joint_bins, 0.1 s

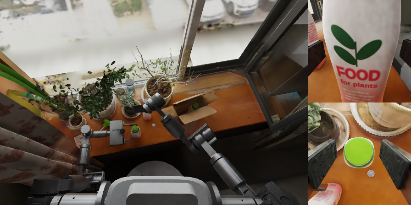R joints 154 -115 -126 -51 9 94 37, 553 67 186, 41 6 -91, 12 -99 0, 52. L joints -93 -95 84 -79 -79 87 99, 412 139 89, 11 -99 -11, -99 -11 -1, 94. Camera 71 20 1309, 42 0 -91, 1 -100 1

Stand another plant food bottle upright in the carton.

128 128 128 129 127 128 130 142 128 128 128 128 128 128 128 255
